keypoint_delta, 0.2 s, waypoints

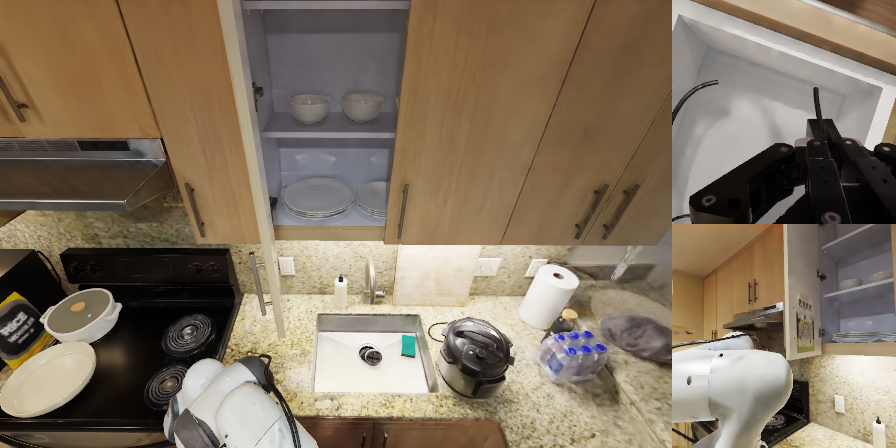R -421 1312 441, 5 94 -35, -95 -6 -31, 5. Camera 1273, 0 57 82, 100 0 0

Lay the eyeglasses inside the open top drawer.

R497516501497505518507507522
